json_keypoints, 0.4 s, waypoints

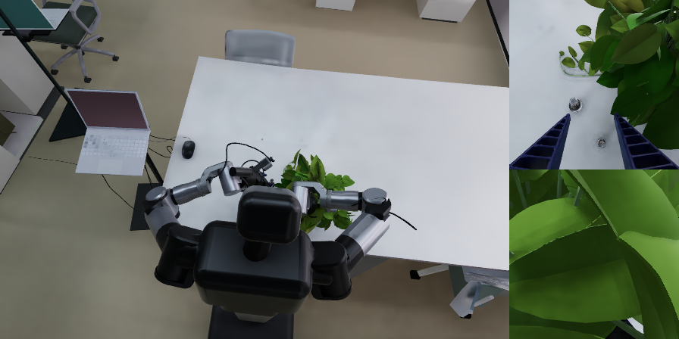R 295 -264 129, 12 -49 -86, -99 -10 -8, 7. L 421 -27 197, 42 -59 -69, -79 -61 5, 54. Camera -190 -2 1410, 48 3 -88, 10 -99 2
{"right": {"points": [280.9, -204.5, 232.0, 308.4, -262.5, 129.7, 281.8, -265.2, 127.6]}, "left": {"points": [371.0, 43.6, 279.7, 391.8, -49.9, 198.3, 450.2, -4.3, 194.7]}}

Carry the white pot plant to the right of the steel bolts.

{"right": {"points": [292.8, -187.7, 232.7, 304.7, -250.0, 130.4, 284.9, -247.8, 128.7]}, "left": {"points": [351.0, 147.7, 281.9, 386.2, 60.0, 198.8, 437.6, 115.1, 196.7]}}
